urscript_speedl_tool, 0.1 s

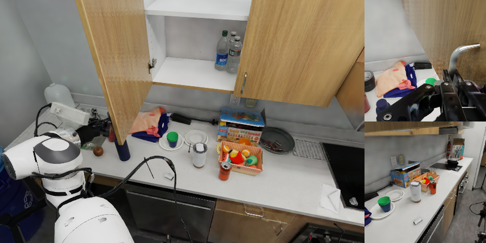R -274 533 593, 42 32 85, 90 0 -45, 9. Camera 1122, 0 67 74, 100 0 0

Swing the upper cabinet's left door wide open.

speedl(in_tool([-0.003, -0.033, -0.008, 0.00, 0.00, 0.00]), a=5)
rq_move(254)
